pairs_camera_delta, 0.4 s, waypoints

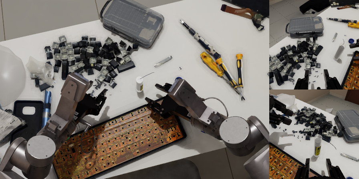R 54 13 1052, -70 -35 62, 58 -78 22, 38. L -99 0 1015, 42 -53 73, 86 49 -14, 34. Camera 1076, 0 -27 -96

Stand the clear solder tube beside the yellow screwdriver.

R: position x=-3 y=+1 z=+1 rotation rx=+0.1 ry=-0.1 rz=-0.6 grip=-1 | L: position x=+4 y=+0 z=+0 rotation rx=+0.4 ry=+0.4 rz=+0.9 grip=-1
